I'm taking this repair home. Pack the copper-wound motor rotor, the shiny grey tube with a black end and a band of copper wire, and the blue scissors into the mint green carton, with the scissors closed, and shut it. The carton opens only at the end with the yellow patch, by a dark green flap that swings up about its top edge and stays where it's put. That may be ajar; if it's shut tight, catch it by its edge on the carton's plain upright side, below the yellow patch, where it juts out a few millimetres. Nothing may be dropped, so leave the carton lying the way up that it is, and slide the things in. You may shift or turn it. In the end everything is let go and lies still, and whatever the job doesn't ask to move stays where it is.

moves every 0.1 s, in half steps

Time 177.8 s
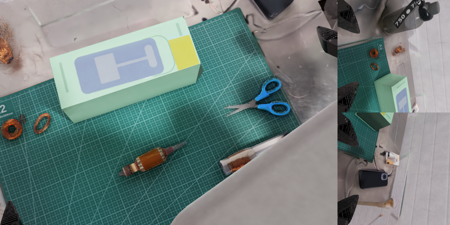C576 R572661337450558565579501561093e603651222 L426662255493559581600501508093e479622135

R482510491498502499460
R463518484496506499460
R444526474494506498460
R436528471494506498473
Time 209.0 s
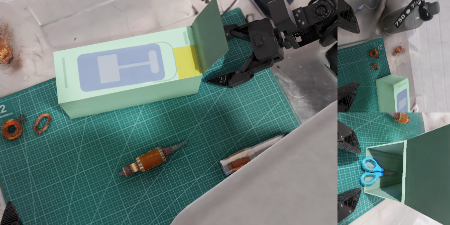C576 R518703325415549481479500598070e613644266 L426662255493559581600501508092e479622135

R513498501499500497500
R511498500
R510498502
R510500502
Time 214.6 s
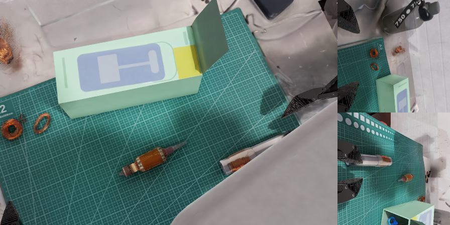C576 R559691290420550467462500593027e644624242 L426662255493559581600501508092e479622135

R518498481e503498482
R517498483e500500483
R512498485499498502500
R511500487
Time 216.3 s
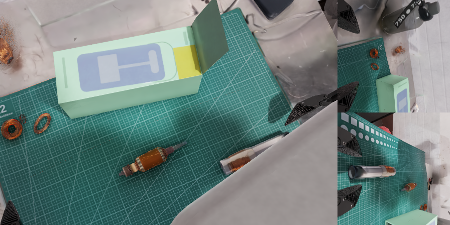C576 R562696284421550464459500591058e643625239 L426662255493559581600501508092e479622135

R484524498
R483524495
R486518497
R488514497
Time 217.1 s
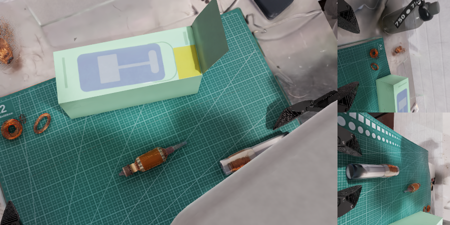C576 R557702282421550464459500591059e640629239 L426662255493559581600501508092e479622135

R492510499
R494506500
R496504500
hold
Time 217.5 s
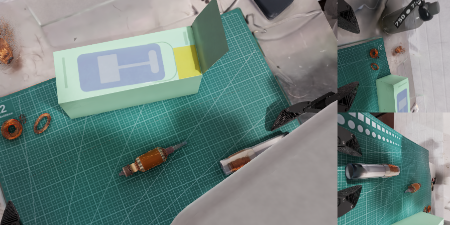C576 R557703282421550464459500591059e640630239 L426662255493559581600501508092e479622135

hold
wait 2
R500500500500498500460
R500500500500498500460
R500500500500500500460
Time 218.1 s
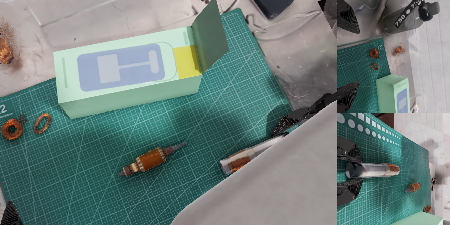C576 R556703282421550464459500591032e639630239 L426662255493559581600501508092e479622135

R501500498500500500467
R501500498500500500470
R501500498500500500470
R500500500500500500470
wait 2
R498482510
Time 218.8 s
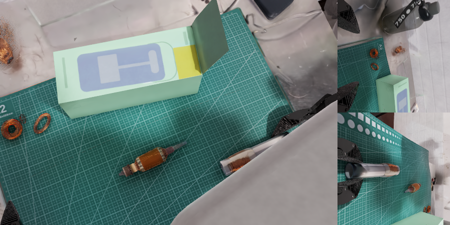C576 R556703282421550464459500591031e640630239 L426662255493559581600501508092e479622135

R497464518
R496460537502502501490
R496468548
R494482564500506500490
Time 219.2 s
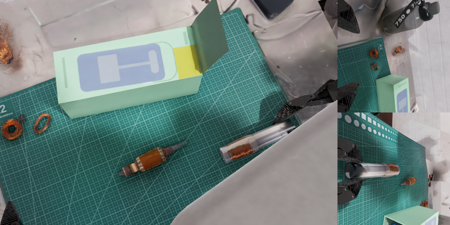C576 R556697287421550465460501592031e641629242 L426662255493559581600501508092e479622135

R494492575500508500490
R496498565500506500490
R492496565501506503490
R489496573501508503490
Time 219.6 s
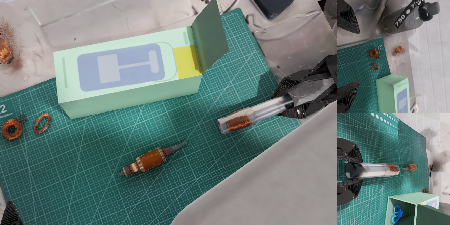C576 R555697303419550470465500594031e636632250 L426662255493559581600501508092e479622135

R489496577499510502490
R485496578500508500490
R483496577502508501490
R481494576501508503490e459522540
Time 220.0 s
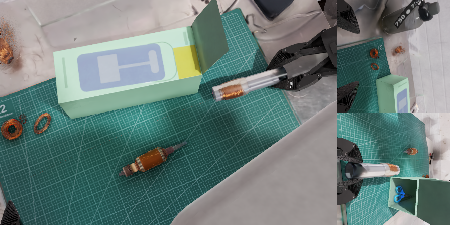C576 R553697317418550474471500596031e631636258 L426662255493559581600501508092e479622135

R481498572499508502490e459520540
R476496566501508503490
R481494555502506501490
R486496542
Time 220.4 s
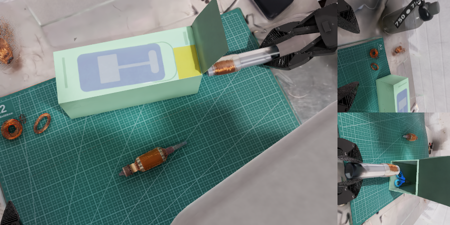C576 R549697329416550478475500597031e624638264 L426662255493559581600501508092e479622135

R488498530500504500490
R489498523
R489498522
R492496520
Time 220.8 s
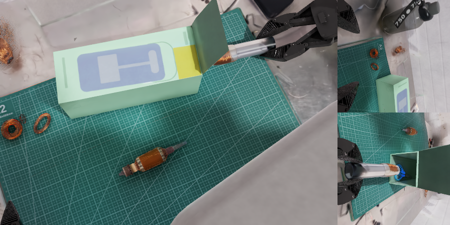C576 R548697334416550480477500597031e621639268 L426662255493559581600501508092e479622135

R493496517500502500490
R493498512
R493498512
R492498514
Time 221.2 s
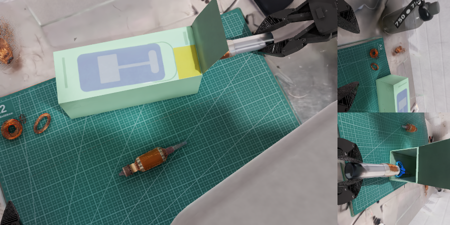C576 R547697336416551481478501598031e620639269 L426662255493559581600501508092e479622135

R492498514501502503490
R494496509
R497498503
R497496503
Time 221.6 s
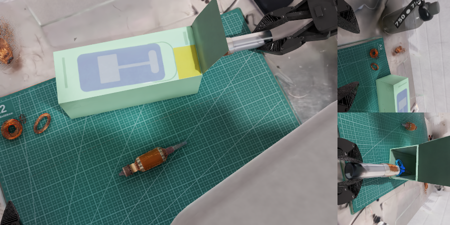C576 R546697337416550481478500598031e619639270 L426662255493559581600501508092e479622135

R497496503
R497496501
R497496501
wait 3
R478500496
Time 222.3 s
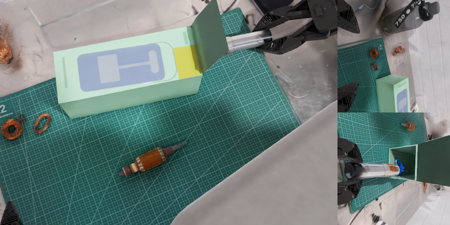C576 R546696337415550482479500598031e618639270 L426662255493559581600501508092e479622135

R454502491
R434504483499498502490
R428504481
R440502483499498504490
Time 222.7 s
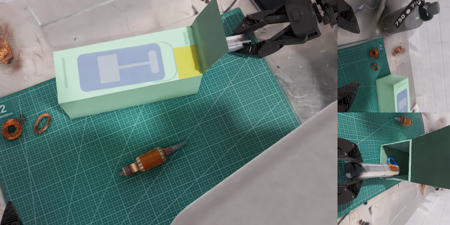C576 R534697335415549481479500598031e615642269 L426662255493559581600501508092e479622135

R441502486
R442506488
R451502487
R461502489
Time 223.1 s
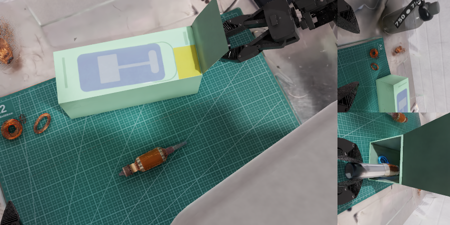C576 R524698333414548481479500598031e611644269 L426662255493559581600501508092e479622135

R467504491
R467504491
R474502494
R481502495
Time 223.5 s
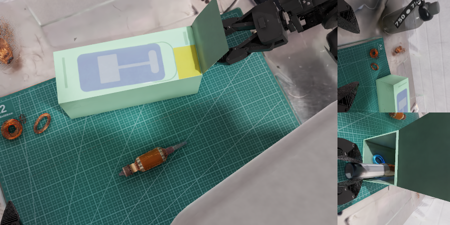C576 R518698331414548481478500598031e609645269 L426662255493559581600501508092e479622135

R484504496
R484504496
R486502497
R489504496
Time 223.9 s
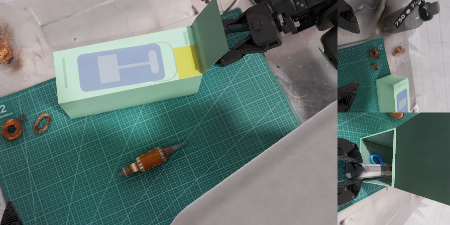C576 R516699331414548481478500598031e608645269 L426662255493559581600501508092e479622135

R486502497
R489502496
R493500497
hold
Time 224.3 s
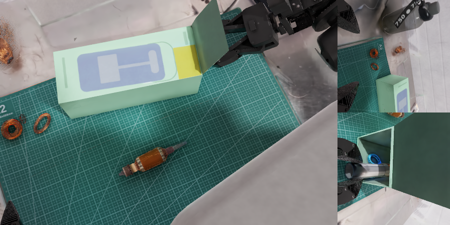C576 R514699330414548481478500598031e607646269 L426662255493559581600501508092e479622135

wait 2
R500502500500500500514
R500502500500500500509
R500500500500500500507
hold
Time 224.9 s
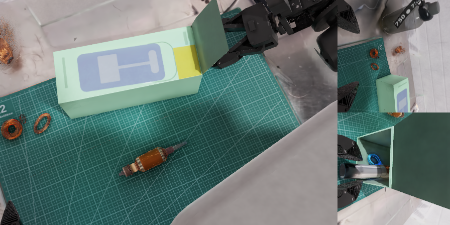C576 R514699330414548481478500598039e607646269 L426662255493559581600501508092e479622135

hold
hold
hold
R522502504
R541502510
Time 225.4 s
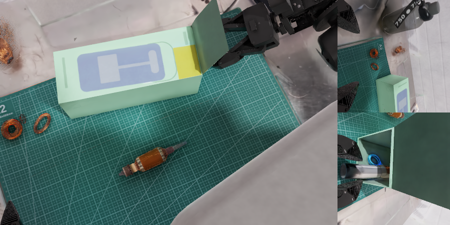C576 R516699331414547481478500598039e608645269 L426662255493559581600501508092e479622135

R556504511
R552504510
R540508492
R527508476500500496500
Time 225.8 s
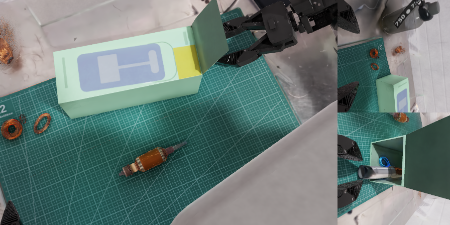C576 R524700331414548481478500598039e612644268 L426662255493559581600501508092e479622135

R506508468
R492506471501500496500
R471504476
R454500480
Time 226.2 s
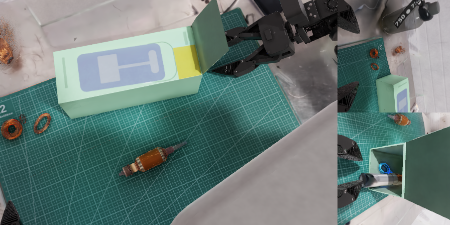C576 R521701326415550482479500598039e613645264 L426662255493559581600501508092e479622135

R464498488
R467498491
R468500494
R463496490
